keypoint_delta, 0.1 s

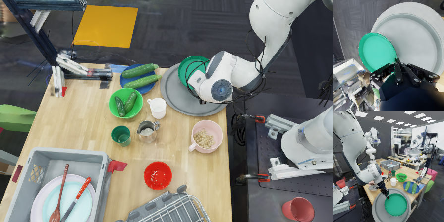R 152 861 547, -6 84 54, 7 54 -84, 3. Camera 909, 0 89 45, 100 0 0

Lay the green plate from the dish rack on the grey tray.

R496510515506520472506511477
